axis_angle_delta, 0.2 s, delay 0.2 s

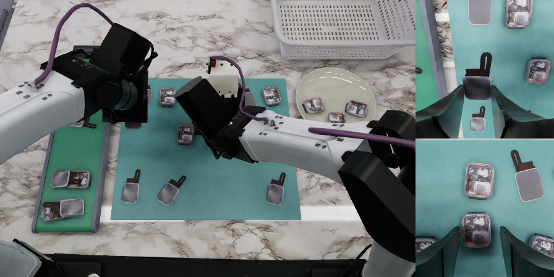R 352 -21 36, 75 -1 -67, 3 -100 4, 51. L 325 161 91, 46 1 -89, 1 -100 0, 34. Camera 7 3 704, 40 0 -92, 2 -100 1

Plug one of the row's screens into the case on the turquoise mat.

right position: -0.8 -2.1 6.4; rotation: -0.06 0.29 0.96 16.9; gripper: 5.3
left position: 0.0 0.0 0.0; rotation: 0.80 -0.43 0.42 0.1; gripper: 2.3
